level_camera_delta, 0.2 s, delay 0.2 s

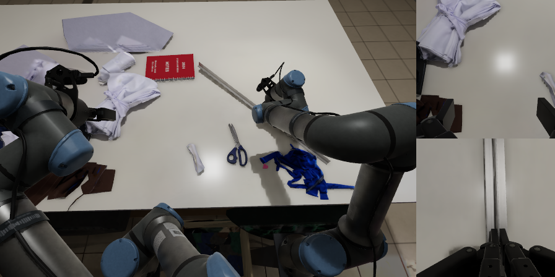R 277 909 694, -22 94 25, 71 -2 70, 4. L -333 534 372, 0 88 47, 100 -1 2, 88. Camera 949, 0 87 49, 100 0 0

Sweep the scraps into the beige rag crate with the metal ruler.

R526499512500511500496 L500500500
